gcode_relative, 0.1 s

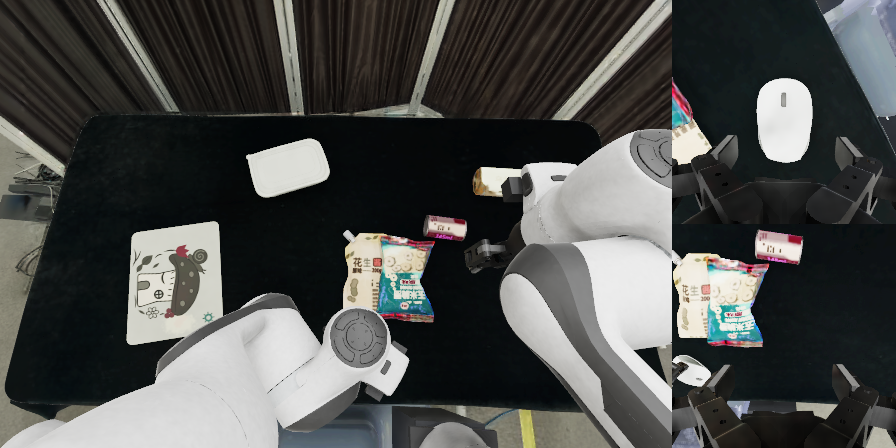R 326 -271 269, 0 0 -100, 5 -100 0, 85. L 192 -35 66, -1 0 -100, -87 49 1, 85. Camera 159 -7 853, 36 1 -93, 5 -100 1

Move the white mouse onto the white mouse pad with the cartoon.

T1 G91 G1 X0.0 Y0.0 Z0.0 A0.0 B0.0 C0.0 S85.0
T2 G91 G1 X0.4 Y-0.4 Z0.5
